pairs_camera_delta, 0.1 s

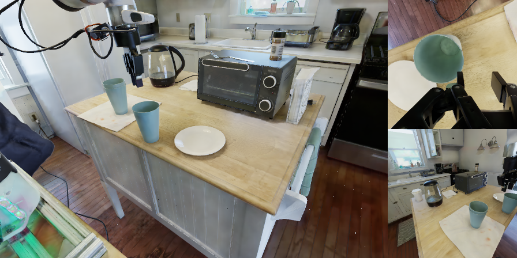R -190 -155 665, 10 90 42, -53 -31 79, 41. Camera 404, -4 -85 -53

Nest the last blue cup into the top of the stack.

position x=+5 y=+8 z=-13 rotation rx=+1.0 ry=-0.4 rz=-0.6 grip=-1
